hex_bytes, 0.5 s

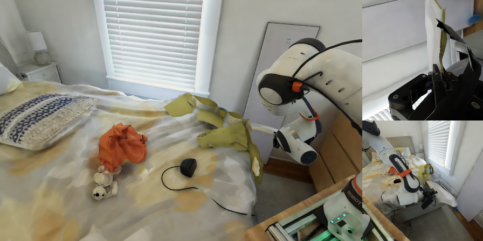R 583 671 887, 10 35 93, -35 89 -30, 6. Camera 712, 2 56 83, 100 -4 0

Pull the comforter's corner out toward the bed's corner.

7E28C17C971088B8B1FFF
